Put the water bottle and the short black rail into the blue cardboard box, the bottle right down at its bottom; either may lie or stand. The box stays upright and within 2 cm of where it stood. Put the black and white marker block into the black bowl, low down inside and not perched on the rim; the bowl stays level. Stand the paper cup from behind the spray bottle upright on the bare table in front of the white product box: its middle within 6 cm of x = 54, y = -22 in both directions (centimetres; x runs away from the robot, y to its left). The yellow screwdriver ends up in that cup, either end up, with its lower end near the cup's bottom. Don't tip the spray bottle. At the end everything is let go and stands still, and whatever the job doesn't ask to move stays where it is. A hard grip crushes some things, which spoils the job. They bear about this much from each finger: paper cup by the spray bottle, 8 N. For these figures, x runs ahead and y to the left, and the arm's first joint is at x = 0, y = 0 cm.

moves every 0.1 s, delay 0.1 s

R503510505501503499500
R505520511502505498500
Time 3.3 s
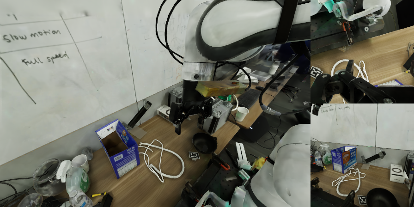C537 R526585320494594467410480460085e620509264

R511540522505511496500
R516556532507516494500
R520568539509520492500
R523574541510521491500
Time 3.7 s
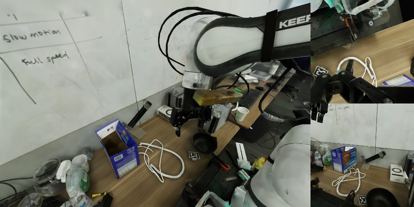C537 R530600329493596473405486473085e616507264

R524575542510522490500
R524575542510522490500
R523575543510522490500
R523575543510522490500
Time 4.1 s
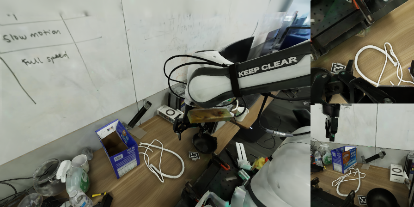C537 R536620340496598483401494491085e608504267

R522575543509521490500
R522576542509521490500
R521577541508521490500
R519579540507521491500
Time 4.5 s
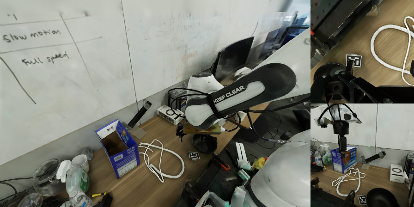C537 R543641352503600495401504512085e594500283

R518580536505519493500
R516580532504517495500
R512577526502514498500
R510575523501512500500e491540620
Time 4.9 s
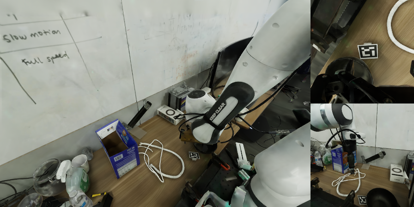C537 R551663362512599502405511528085e583503313

R513574521500510501500e488547608
R517575519500508501500e480553596
R515566514499505500500
R510553511499503500500
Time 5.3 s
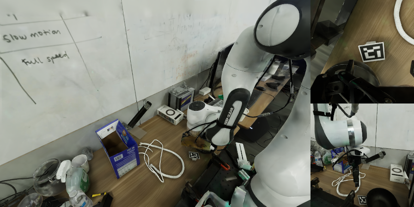C537 R557680366511599501407510534085e580511334

R502533509
R498517509
R496506508
R497500507
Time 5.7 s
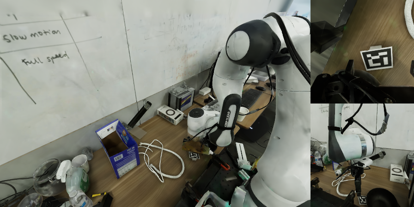C537 R558688366512599500407511535085e576519345

R498498506
R499498505
R500499504
R500499502
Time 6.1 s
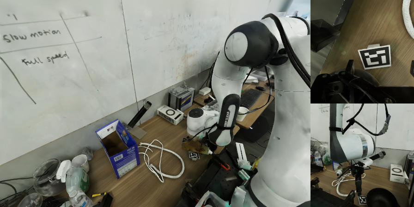C537 R557688368512599501407510535085e575519345

hold
hold
hold
hold
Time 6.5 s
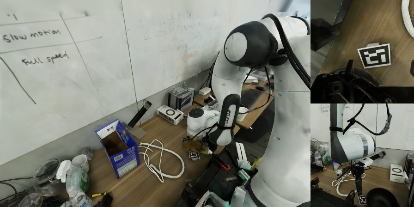C537 R557688368511599501407510535085e574520346

hold
R503508500499500499500
R506517501498500499500
R507529500
R507539500
R505542499
R503543499
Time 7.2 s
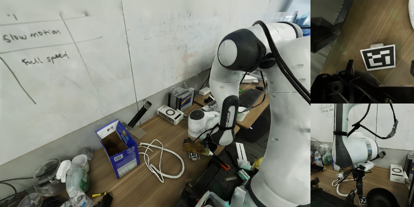C537 R560696368512599500407511535085e570527350

R501539500
R500534501
R500527502
R499521502e487523510
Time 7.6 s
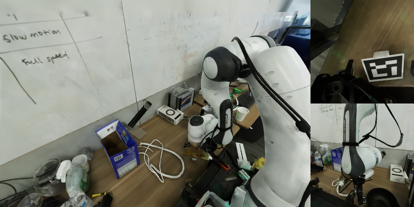C537 R561704367513599500407512535085e564534354

R499514502e490516506
R498509501
R497506501
R497504500
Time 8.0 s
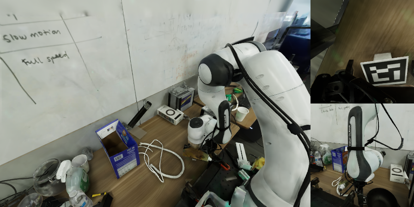C537 R561706368513599500407512535085e562538356

R498503500
R499503499
R499503499499501500460
R499502499499501500460
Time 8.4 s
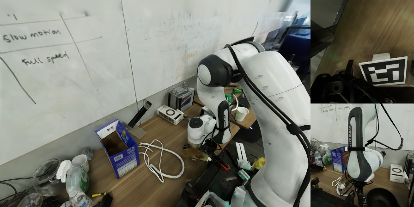C537 R561707368512599500407512535083e562539356

R499502500499500500460
R499501500499499500460
R500501499499499500460
R501501498499500500460
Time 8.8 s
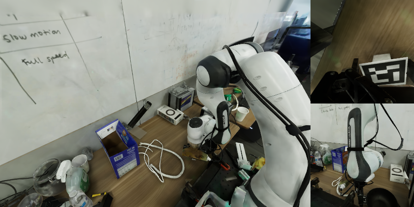C537 R560707368512599499407512536072e561539356

R501501498499500500460
R501501498
R501501498
R501501498
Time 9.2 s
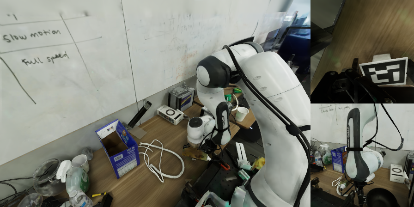C537 R560707368512599499407512536072e561539356

R501501498
R501501498
R501501498
R501501498
R501501498
R501501498
R501501498
R501501498
R501501498
R501501498
R501501498
R501501498
R501501498
R501501498
R493493494
R485485489
R478469485
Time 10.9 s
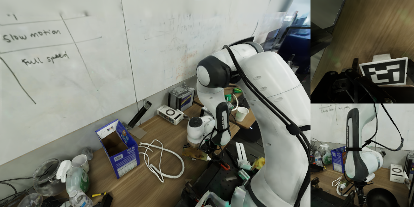C537 R559707368512599498407512536072e561537355

R475453483
R485427489
R497405495502499498490
R520398506503499498490
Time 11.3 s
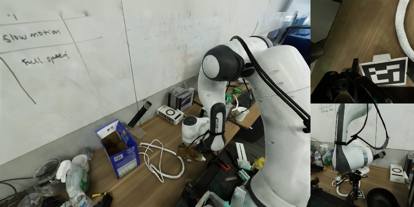C537 R549697364510599496407511536071e568527348

R540398513503499497490
R564429525503499496490
R578460533503498496490
R579486535502499496490
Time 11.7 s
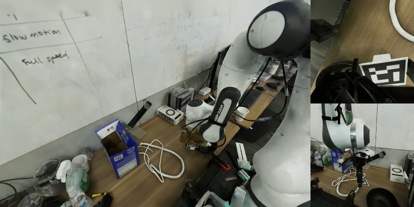C537 R560675373510599499407510536071e584511336

R572501536
R554505530
R538506527
R521504519
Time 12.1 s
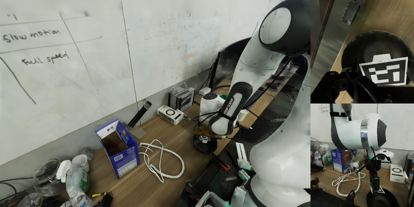C537 R579676381512599498408512537071e591510336

R510501512
R504499508
R503497506
R503496506
